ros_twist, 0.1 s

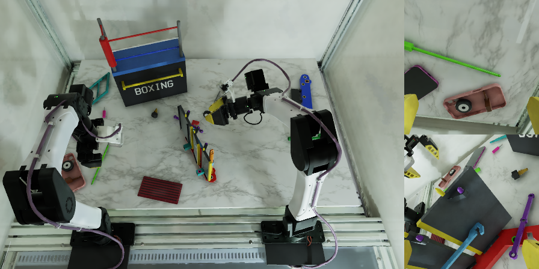R 368 -45 162, -5 95 -32, 80 -15 -58, 93. L 238 323 149, 0 0 -100, -99 -12 0, 92. Camera -170 -5 946, 50 -1 -87, -1 -100 1

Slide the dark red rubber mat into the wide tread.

right_twist: {linear: {x: 0.000, y: 0.000, z: 0.000}, angular: {x: 0.00, y: 0.00, z: 0.00}}
right_gripper: {position: 0.092}
left_twist: {linear: {x: -0.054, y: -0.119, z: -0.032}, angular: {x: 0.01, y: 0.01, z: -0.26}}
left_gripper: {position: 0.093}
